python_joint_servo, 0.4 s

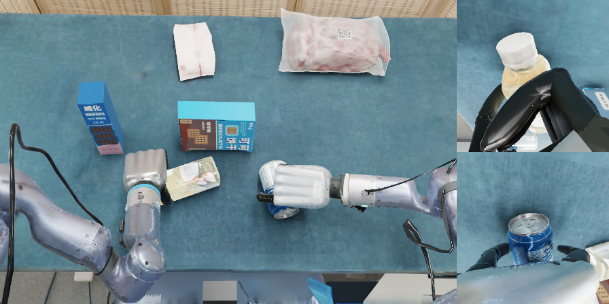R joints 23 -112 76 -42 -48 -76 -152, 331 -122 42, 23 18 -96, -15 98 15, 72, tips -7 83 131, -18 141 142, -25 76 98, -38 82 79, -53 78 68. L joints -55 -114 -13 -98 12 98 54, 345 120 38, 7 -36 -93, 98 17 1, 72, tips 4 80 132, 18 141 142, 25 80 93, 39 85 77, 54 82 65. Camera 0 2 854, 46 -1 -89, 2 -100 2
right.servo_j([0.409, -1.952, 1.327, -0.735, -0.845, -1.322, -2.657])
right.gripper.move(0.072)
right.move_thumb(-0.007, 0.083, 0.131)
right.move_index(-0.018, 0.141, 0.142)
right.move_middle(-0.025, 0.076, 0.098)
right.move_ring(-0.038, 0.082, 0.079)
right.move_little(-0.053, 0.078, 0.068)
left.servo_j([-0.960, -1.993, -0.235, -1.711, 0.214, 1.714, 0.938])
left.gripper.move(0.072)
left.move_thumb(0.004, 0.080, 0.132)
left.move_index(0.018, 0.141, 0.142)
left.move_middle(0.025, 0.080, 0.093)
left.move_ring(0.039, 0.085, 0.077)
left.move_little(0.054, 0.082, 0.065)

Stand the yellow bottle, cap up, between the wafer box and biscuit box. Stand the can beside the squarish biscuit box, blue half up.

right.servo_j([0.412, -1.952, 1.329, -0.726, -0.842, -1.329, -2.662])
right.gripper.move(0.017)
right.move_thumb(-0.006, 0.085, 0.128)
right.move_index(-0.018, 0.137, 0.142)
left.servo_j([-0.961, -1.993, -0.235, -1.712, 0.213, 1.713, 0.939])
left.gripper.move(0.004)
left.move_thumb(0.003, 0.086, 0.127)
left.move_index(0.018, 0.133, 0.141)
